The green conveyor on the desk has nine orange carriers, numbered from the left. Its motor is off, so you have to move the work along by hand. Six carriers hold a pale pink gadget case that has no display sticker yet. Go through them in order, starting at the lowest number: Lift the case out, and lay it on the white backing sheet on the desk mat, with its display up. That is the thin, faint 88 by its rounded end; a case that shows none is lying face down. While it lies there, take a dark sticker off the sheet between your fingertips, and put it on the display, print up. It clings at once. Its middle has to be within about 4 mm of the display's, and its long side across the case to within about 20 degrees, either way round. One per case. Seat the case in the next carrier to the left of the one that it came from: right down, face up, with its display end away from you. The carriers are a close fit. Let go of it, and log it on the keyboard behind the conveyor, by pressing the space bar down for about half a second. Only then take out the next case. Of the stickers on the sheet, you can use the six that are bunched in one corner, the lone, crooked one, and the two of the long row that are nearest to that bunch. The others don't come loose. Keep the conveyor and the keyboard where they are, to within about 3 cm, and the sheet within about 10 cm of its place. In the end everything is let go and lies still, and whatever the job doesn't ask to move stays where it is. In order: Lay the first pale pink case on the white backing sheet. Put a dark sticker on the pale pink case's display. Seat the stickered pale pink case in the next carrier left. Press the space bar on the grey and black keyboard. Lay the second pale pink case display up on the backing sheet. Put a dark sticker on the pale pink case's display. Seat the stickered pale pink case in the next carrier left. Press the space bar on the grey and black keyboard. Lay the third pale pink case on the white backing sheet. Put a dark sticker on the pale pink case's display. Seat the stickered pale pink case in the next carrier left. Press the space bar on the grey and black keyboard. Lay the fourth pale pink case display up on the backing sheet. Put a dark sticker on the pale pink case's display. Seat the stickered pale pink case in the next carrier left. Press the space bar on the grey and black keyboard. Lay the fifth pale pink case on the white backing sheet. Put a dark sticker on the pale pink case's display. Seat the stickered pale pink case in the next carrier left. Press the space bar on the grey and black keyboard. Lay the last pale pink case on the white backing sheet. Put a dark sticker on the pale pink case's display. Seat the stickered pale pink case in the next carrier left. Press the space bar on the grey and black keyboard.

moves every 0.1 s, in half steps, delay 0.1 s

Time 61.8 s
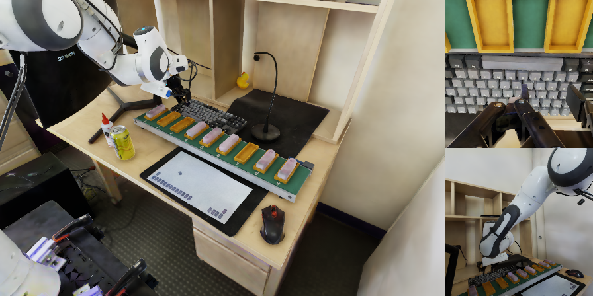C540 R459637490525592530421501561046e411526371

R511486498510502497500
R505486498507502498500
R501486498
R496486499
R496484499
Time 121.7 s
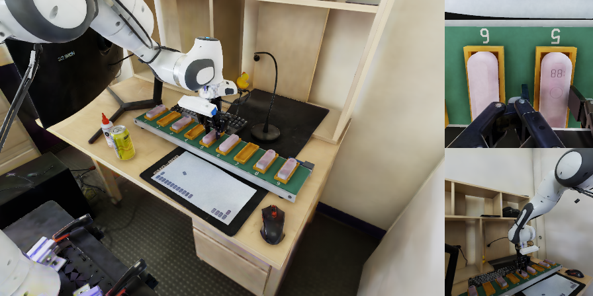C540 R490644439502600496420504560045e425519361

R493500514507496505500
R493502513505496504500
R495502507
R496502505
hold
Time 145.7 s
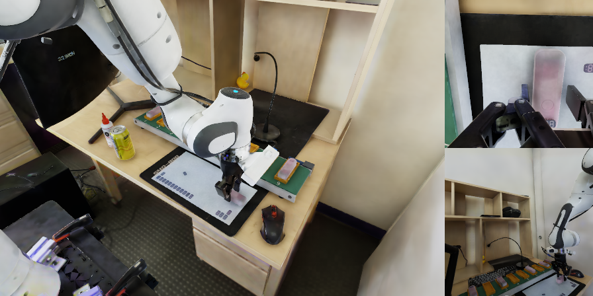C540 R507654377500600500440500420046e441505330

R502500501500500500460
R502500501500500500460
R502500501500500500467
R502500501500500500470
R502500501500500500470
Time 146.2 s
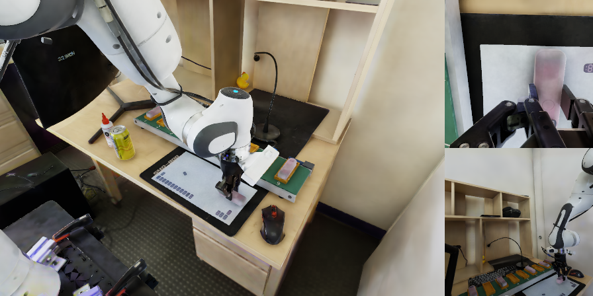C540 R507654377500600500440500420029e440505330

R502500501500500500470
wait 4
R498486506500504500490
R496474511500506500490
R487460531500522500490
R476450551499536502490
R464444568499546502490
R459440581499552502490
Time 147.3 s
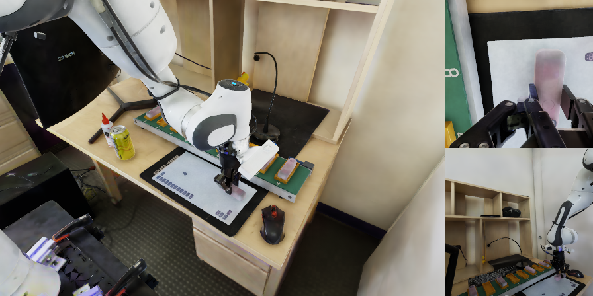C540 R505649382501600500431501428029e437503330

R458442585499556504490
R460446584501558504490
R473462558501544504490
R473468558501546504490
R472472562499550504490
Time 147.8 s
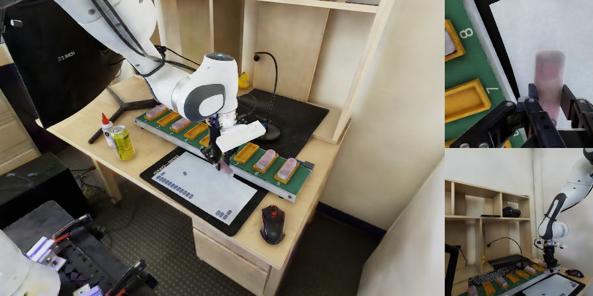C540 R499639395501600500414501450029e430500333

R478480552499540504490
R469482563499542504490
R464484572501548504490
R473490558501540504490
R468494567501542504490
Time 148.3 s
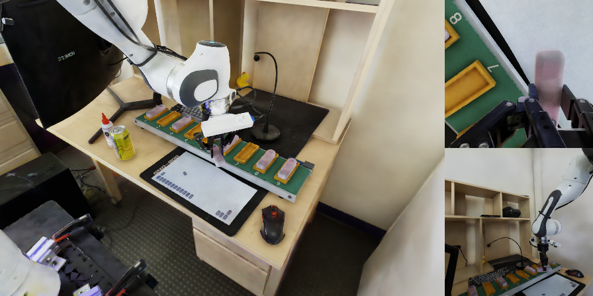C540 R493635406501600500404501473029e427500336

R466498573499546504490
R474502561499538504490
R470504572499542504490
R468506580499546504490
R477508566499538504490
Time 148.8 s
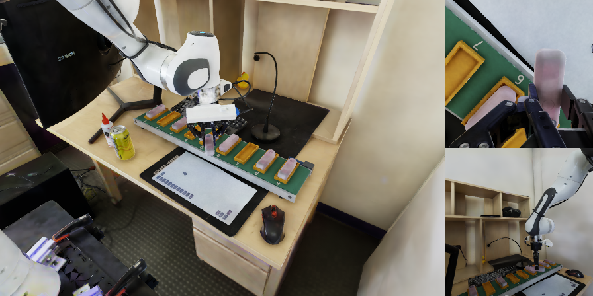C540 R487633416502600500400502496029e424501340

R472508575501542504490
R468508580501548504490
R475510565499540504490
R470508574499542504490
R467508582499546504490
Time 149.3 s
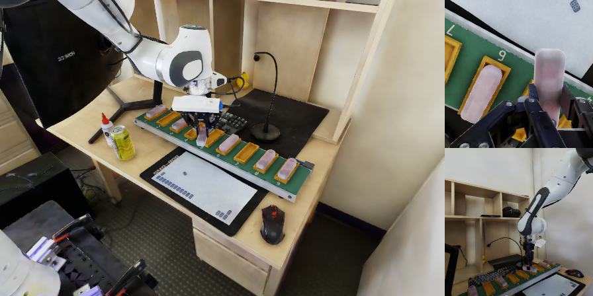C540 R481632428502600501402502519029e422503345

R474508569499538504490
R469508576499540504490
R467510582499546504490
R474510567499538504490
R472512573499538504490
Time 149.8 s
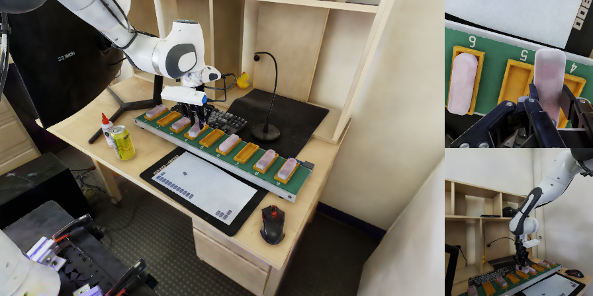C540 R475631439502600501409501542029e420506351

R473516577498540506490
R485530573498534506490
R497544569497526503490
R505546553497516503490
R508548539497510503490
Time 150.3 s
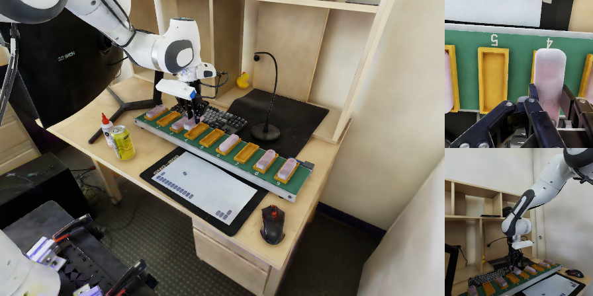C540 R473634449501600501417501556029e420511356

R506546532499508504490
R502534526499506504490
R498532523499506504490
R497530520499506504490
R496528518499506502490
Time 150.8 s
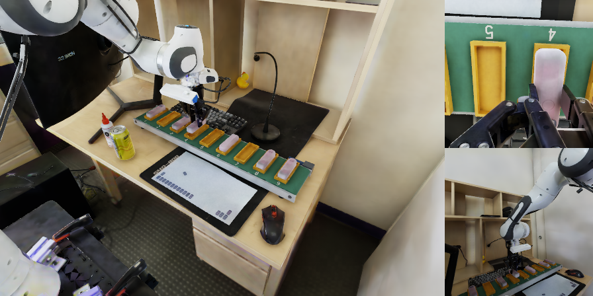C540 R474639451501600500418501557029e421516360

R495528515
R495530515
R495530515
R495532515
R496528518
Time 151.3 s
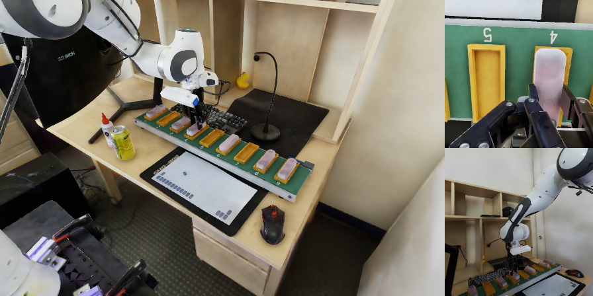C540 R474641450501600499418501557029e422517361

R497524520
R497518520
R497516520
R497516520
R497516520
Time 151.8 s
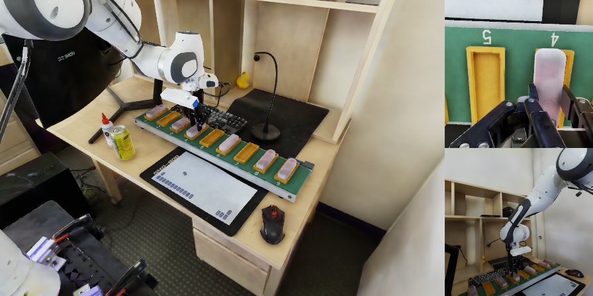C540 R474642450500600499418501557029e422518362

R498516518
R497516514
R499512508
R501504503
hold
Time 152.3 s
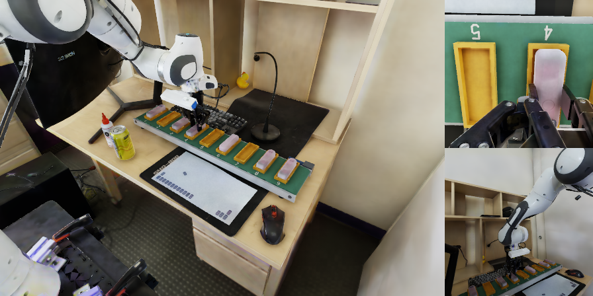C540 R473644453501600500419501559029e421520363

hold
R501498496
R501498496
R501498496
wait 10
R499496497499498502516
R499494497499498502516
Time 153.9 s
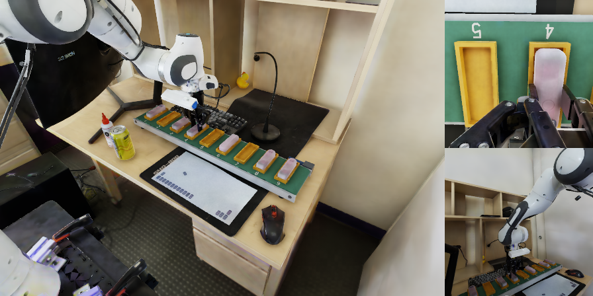C540 R474644453501600500419501559029e421520363

R497492497499498502516
R496490499499498502510
R494472500502498501500
R493452502
R492434506508500494500
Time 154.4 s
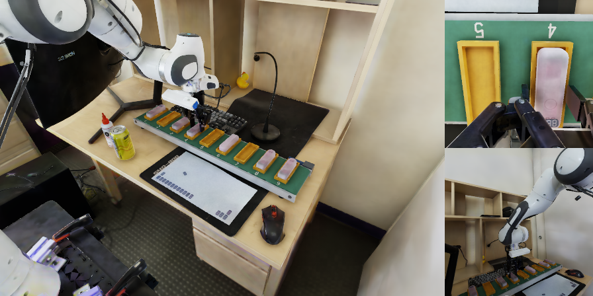C540 R475643453501600501419500559045e421519363

R490424509514500490500
R483442526520500486500
R477464543521502482500
R471486560524504481500
R472500575525504477500
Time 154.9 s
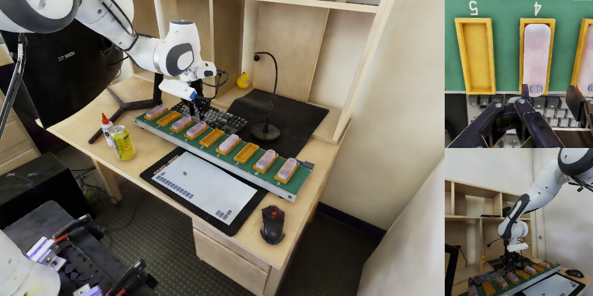C540 R474634461507599512420498559045e418515361

R479504573522504478500
R483508579523504476500
R487508585524504474500
R493508574521504478500
R496518573518502479500
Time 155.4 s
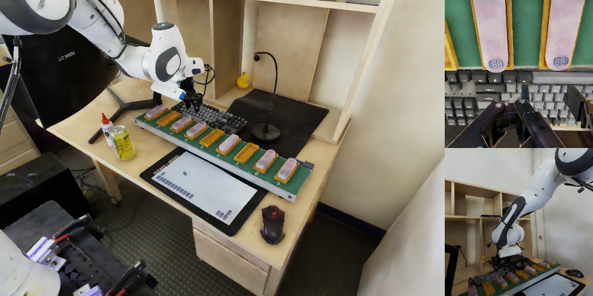C540 R469634475518595526421498561045e414518365

R502528573517502481500
R510546563514502484500
R514564551510502489500
R516566539506500489500
R516560533505500491500
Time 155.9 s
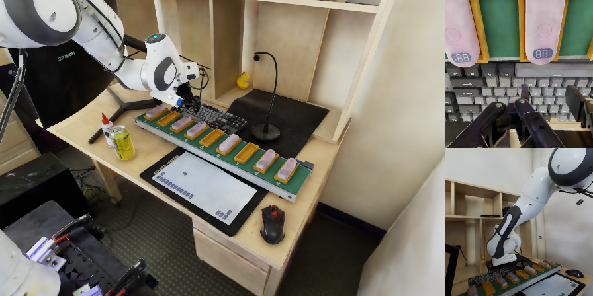C540 R468643482523592531421499562045e412525370

R514546528505500493500
R510536525505500493500
R507524522506500494500
R508518520506500494500
R507516517506500496500
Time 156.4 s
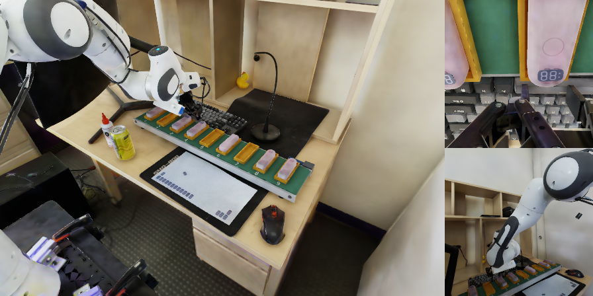C540 R469650484524592531421500562045e412532373

R505514517504500495500
R505510517504500495500
R504508514504500495500
R504508514504500495500
R504508512
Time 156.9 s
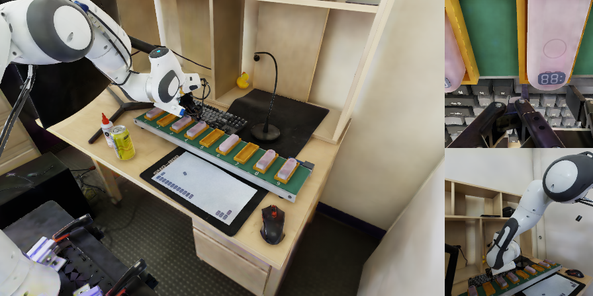C540 R470651484524592532421500562045e413533374

R504504512
R502498511
R500470506
R496440501
R490412492
R481392483
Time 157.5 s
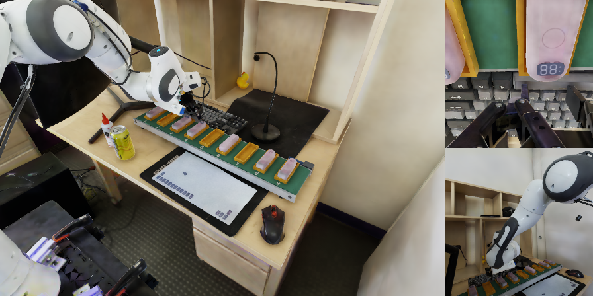C540 R471647486526591534421499562045e412531373

R478416473
R478446467
R480474466
R486492468
R488496473
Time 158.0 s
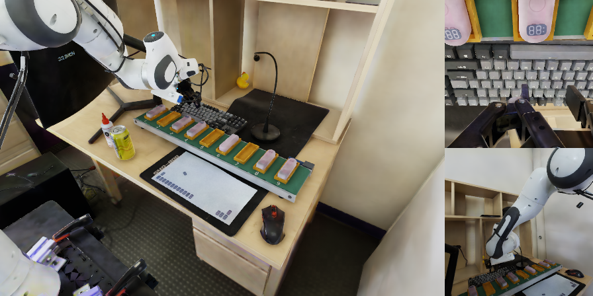C540 R469637486526590535421499562045e410525370

R489494477
R490490482
R492488487
R494490492
R498496495
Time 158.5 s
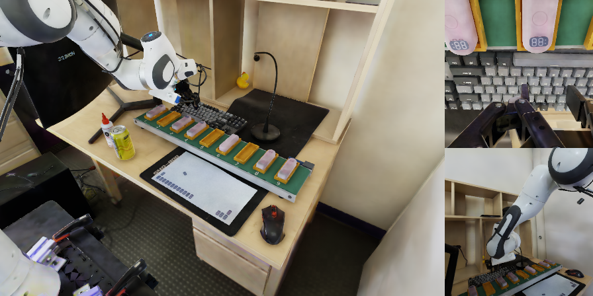C540 R468636483526591533421500562045e410523369

hold
R501504503
R502504505
R502504505
R502504505
R502502505
R502502505
R502502507
R502502505
R502502505
R502502505
R502502505
R502502507
R502502507
R502500507
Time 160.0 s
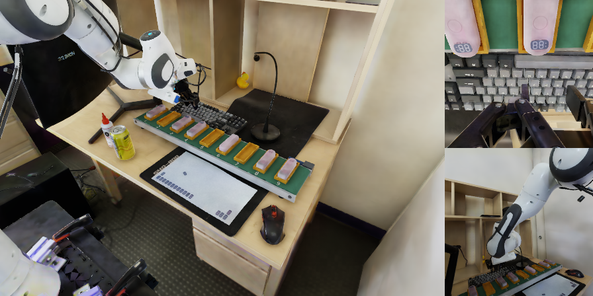C540 R468636482526591533421501562045e409522369

R502500505
hold
R512498483503500499500
R523498466
R536496440508498496500
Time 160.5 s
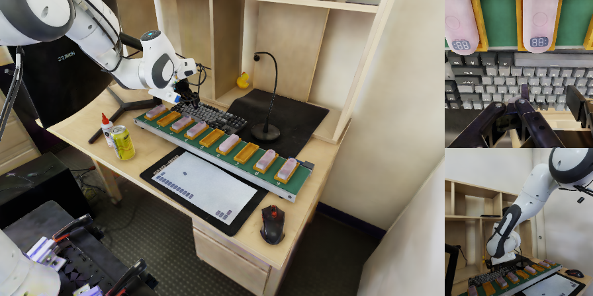C540 R469636482527591533422501562045e410522369

R544494418508498494500
R537490411508496494500
R532484401508494494500
R527478397508494494500
R527476393508492494500
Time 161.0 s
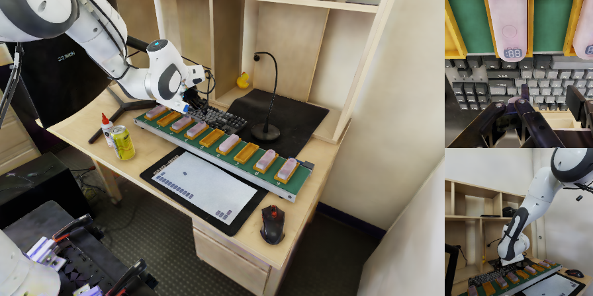C540 R480637471531587537422501563045e414519365

R526476390508492494500
R524476390510492495500
R521478391510492495500
R521478393510492495500
R521476393510492495500
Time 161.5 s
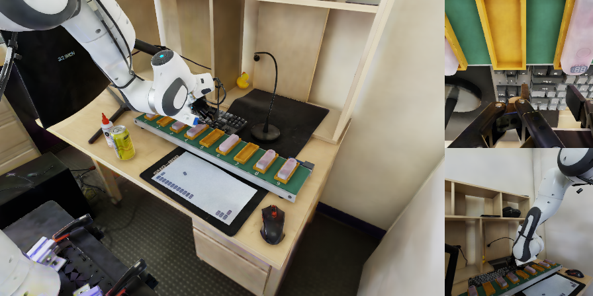C540 R490637455534584542422501562045e421514358

R521474397511492493500
R521474397511492493500
R521474397509494493500
R519474403509494493500
R517474409509494493500
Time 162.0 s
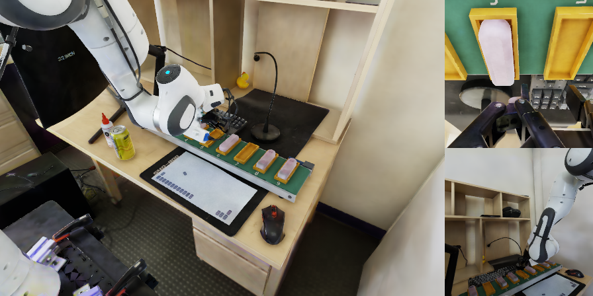C540 R499636439537580547421500562045e429510350

R513476415508492494500
R502478435506492496500
R494490451506494496500
R489502464506494496500
R480500478504494495500
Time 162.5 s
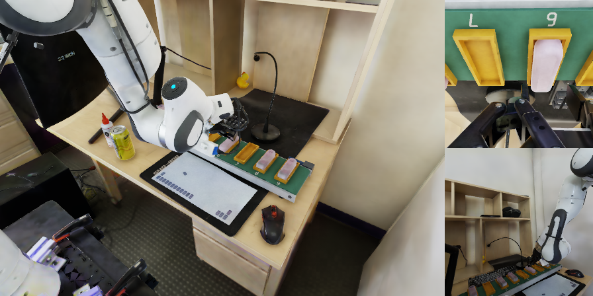C540 R505636428538578550421500561045e435510344

R479510486503494497500
R482516490503494497500
R484518492503496497500
R487518493503496497500
R489514494503496497500
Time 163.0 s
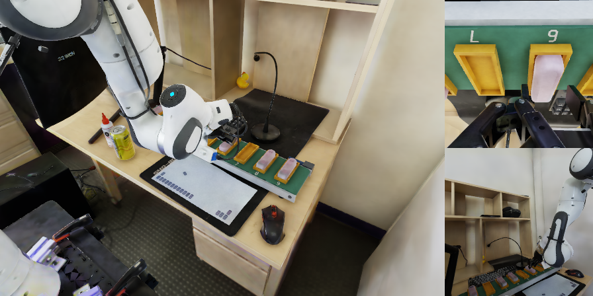C540 R503640427537578550420499560045e437511344

R493508495502496494500
R495506496502496494500
R496506499502496494500
R498504499504496495500
R500500500504498495500
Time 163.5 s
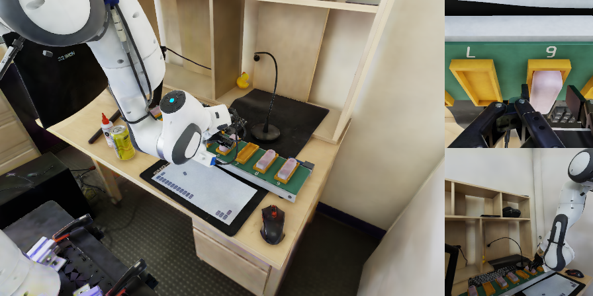C540 R502643426537578550420499560045e438513346

R500496500504498495500
R500494500504498495500
R500490500502498494500
R501490498502498494500
R501492498
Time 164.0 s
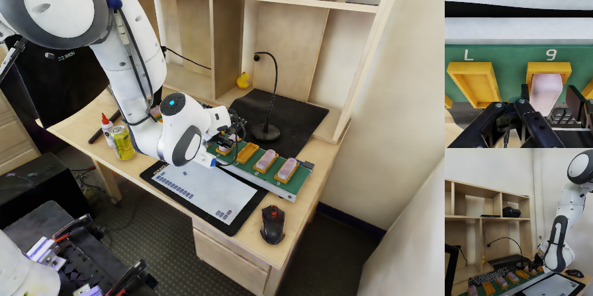C540 R502643427537577551419499559045e438514346

R499496496
R498498495
R493500495
R492500497
R492500497
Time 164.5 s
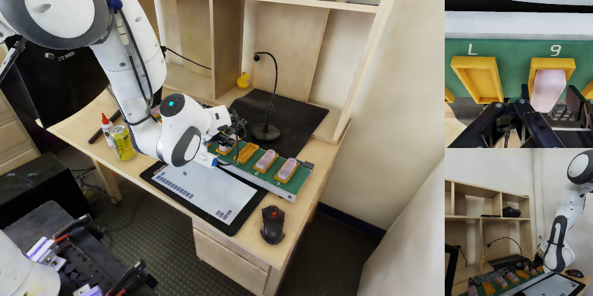C540 R503643426538577552419500559045e438514346

R494498498
R499498497
R499496497
R501496498
R501496498
R501496498
R501496498
R501496498
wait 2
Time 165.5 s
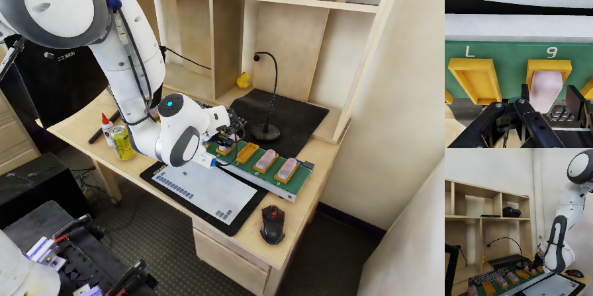C540 R502643427538577552419500559045e438514346

hold
hold
hold
R501502498500500500460
R501502498500500500460
R501502498500500500460
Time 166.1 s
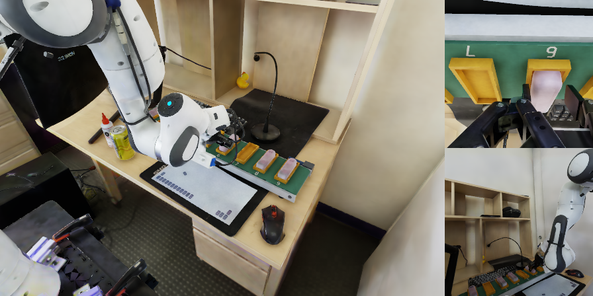C540 R502643426538577552419500559033e438514346

R500500500500500500467
R500500500500500500471
R500500500500500500471
R500500500500500500471
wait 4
R500486500
R500470500499500502490
R493450489490510509490
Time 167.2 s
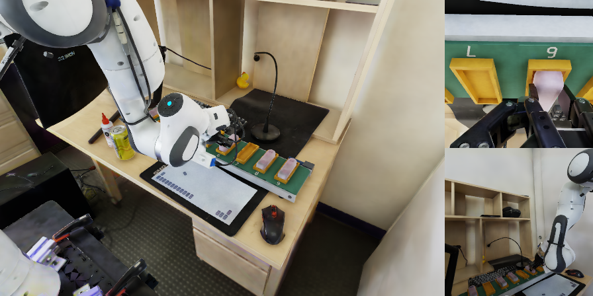C540 R502642426538576552419500559029e436512345

R485434478481518517490
R476428472475528523490
R466428471471532528490
R459442471472536531490
R461458472474538533490
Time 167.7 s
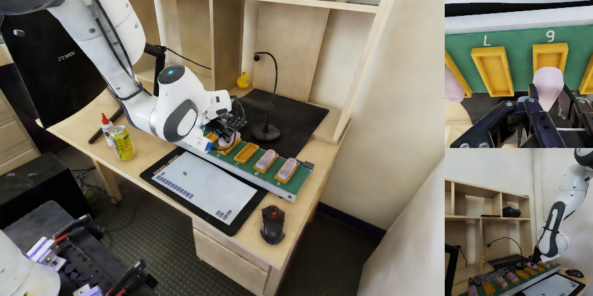C540 R501631422535587534428501570029e426502341

R468474472474538533490
R477484475476540532490
R485488482476540532490
R488490485478540533490
R491490490479540535490
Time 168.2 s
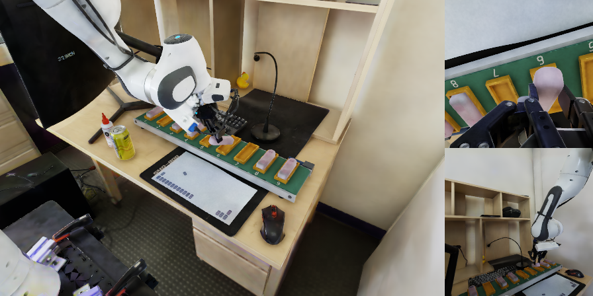C540 R494628415520597513447500585029e418496338

R490490492481540536490
R491490495483538536490
R493494495483538536490
R496502494485540537490
R499506496487540538490
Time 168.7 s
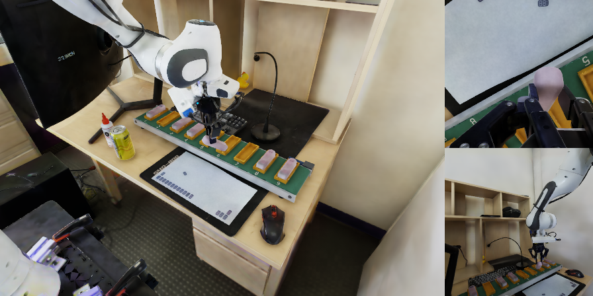C540 R489625410498600501468499595029e419497338

R499512497489540538490
R499514497488538540490
R496516499490538541490
R496516501492538542490
R495518502494540540490
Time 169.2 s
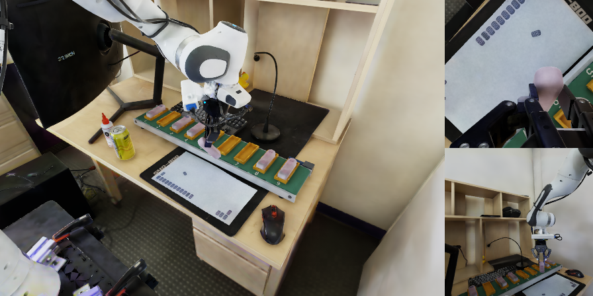C540 R486626406473596499490498600029e425501340

R495520502496540541490
R495522502498540542490
R495522502500538542490
R496524501502538543490
R496526501502538543490
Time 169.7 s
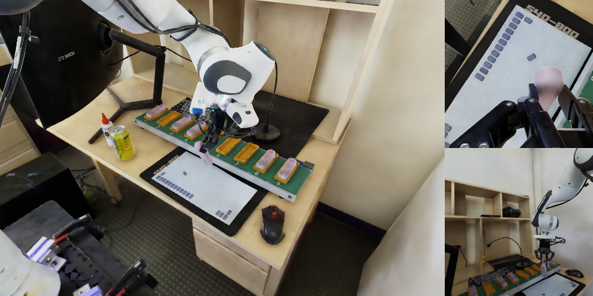C540 R483629403450586509514497599029e432505340

R494528500504538544490
R494528500506538542490
R494528500508538543490
R494528500511536542490
R497522503508526532490
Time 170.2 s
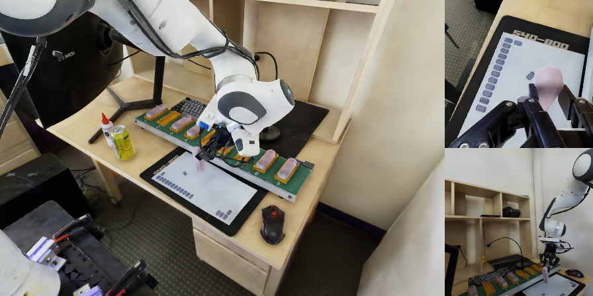C540 R481633400435570528538498593029e440510339

R495520502509522529490
R492516504510520527490
R490514503510520527490
R493512502508514520490
R494514498508514520490
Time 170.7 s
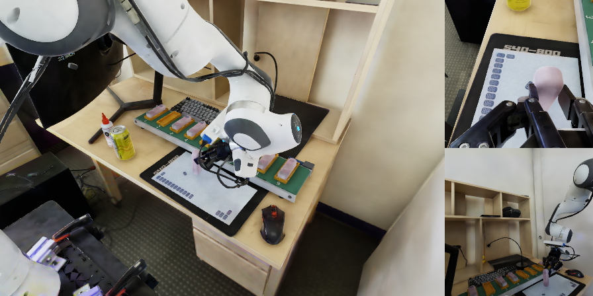C540 R480636399430559541550499586029e446514336

R492514499510516520490
R490514499511518523490
R491514497510516520490
R494510498507510515490
R496506501505506510490
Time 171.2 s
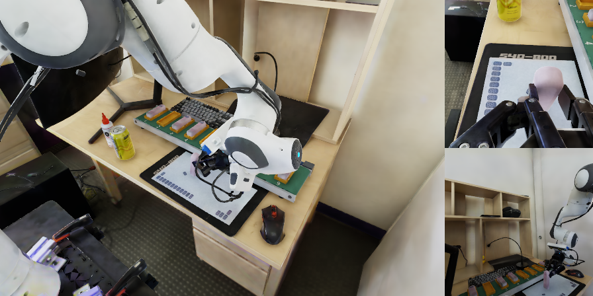C540 R479638398430550551558499581029e449516335

R498502506504502508490
R497500508502502507490
R497502508500500506490
R498502506500500506490
R499502504
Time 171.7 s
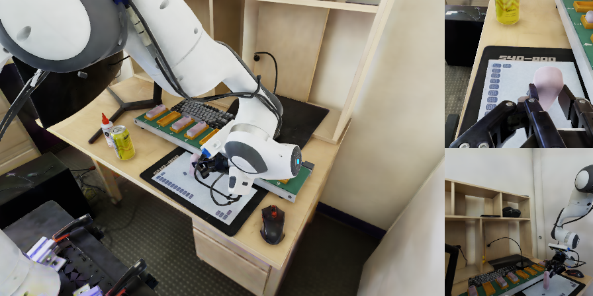C540 R478638398429548552559499581029e450517334

R503504503
R506502502
R508502503
R507500505
R503500503
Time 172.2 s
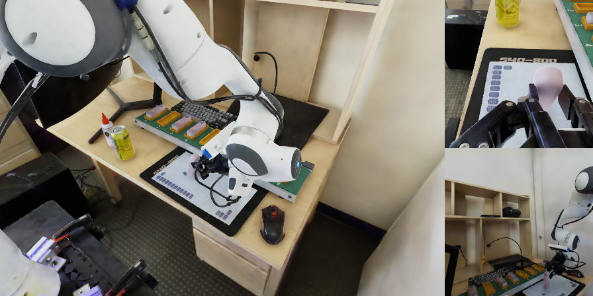C540 R478638398429547552559500581029e451518334

hold
hold
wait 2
R496508499
R496516499
R496524501
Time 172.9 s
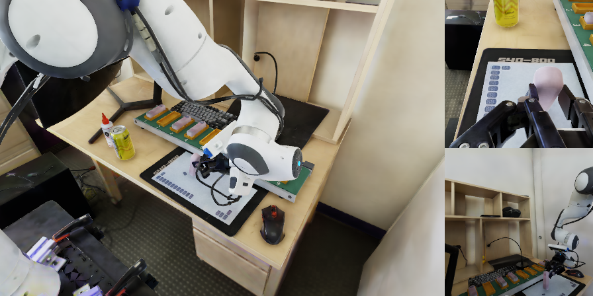C540 R478638399429547552559500581029e451519334

R496530501
R503534499
R512538496
R522538491
R529544485502500494490
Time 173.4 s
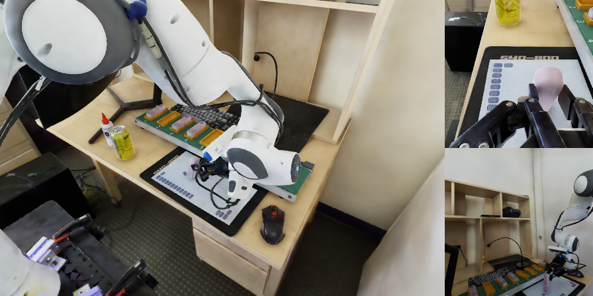C540 R477641398427545552559502581029e453521334

R538548477499502491490
R547554470498502489490
R552558465495500483490
R554562462492498480490
R552568461489498477490
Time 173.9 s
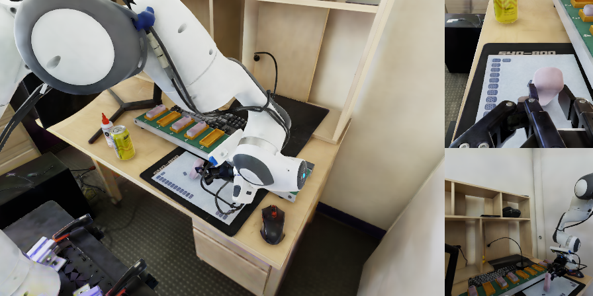C540 R482642396428544554561502579029e455523334

R550574460486496474490
R547580461485496471490
R545584463483494471490
R536578470484494473490
R529576476485494476490
